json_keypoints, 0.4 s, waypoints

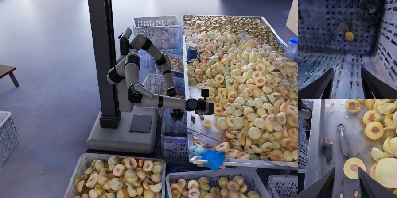R 534 -237 537, 8 74 -67, 100 -4 7, 35. L 390 44 225, 10 -1 -99, -99 -8 -10, 41. Base. Camera 347 -1501 1461, -9 82 -56, 99 11 0
{"right": {"points": [524.9, -326.0, 617.5, 506.8, -236.4, 535.0, 561.6, -238.5, 539.0]}, "left": {"points": [377.9, 45.1, 344.5, 359.5, 41.1, 222.1, 420.1, 46.1, 228.1]}, "base": [0.0, 0.0, 0.000]}

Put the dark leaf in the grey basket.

{"right": {"points": [512.9, -264.4, 614.2, 489.6, -212.2, 505.1, 545.1, -212.4, 507.3]}, "left": {"points": [361.2, 69.4, 464.1, 347.1, 66.2, 340.9, 409.3, 69.0, 349.7]}, "base": [-0.1, 0.0, 0.000]}
